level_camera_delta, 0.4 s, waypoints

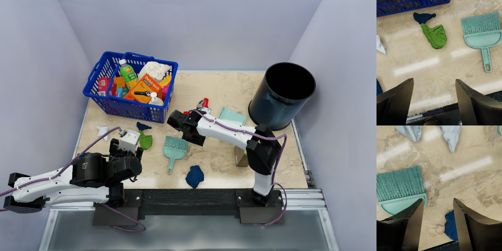R 37 864 407, 19 88 44, 93 -1 -37, 45. L -217 760 294, 14 58 80, 95 16 -27, 61. Camera 978, 1 88 48, 100 -1 0

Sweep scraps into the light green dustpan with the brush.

R593496551543507487501 L603610478496500483499
